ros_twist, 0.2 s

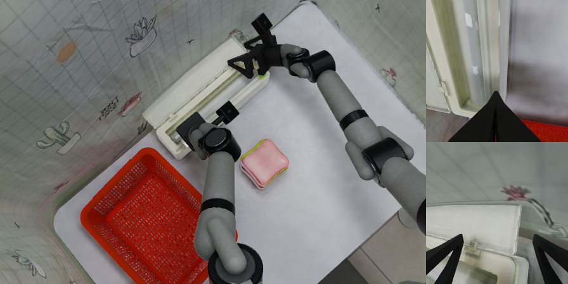R 658 -249 72, 72 46 -52, 24 -87 -43, 90. L 551 -7 88, 24 -1 -97, -97 -2 -24, 0. Camera 308 138 1245, 17 -14 -97, -64 -77 0

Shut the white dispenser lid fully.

right_twist: {linear: {x: 0.019, y: 0.038, z: 0.016}, angular: {x: -0.04, y: -0.02, z: 0.06}}
right_gripper: {position: 0.090}
left_twist: {linear: {x: -0.001, y: 0.000, z: -0.040}, angular: {x: 0.00, y: 0.00, z: 0.00}}
left_gripper: {position: 0.000}
